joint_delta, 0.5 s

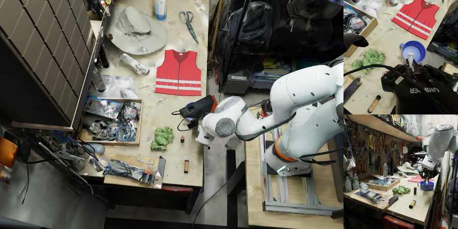R joints -17 -17 12 -160 -59 152 -78, 418 -96 88, 27 -48 -83, -84 -54 4, 17. Camera 475 493 1265, 4 -46 -89, -100 -9 0

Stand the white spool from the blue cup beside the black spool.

R488584724506228252951483
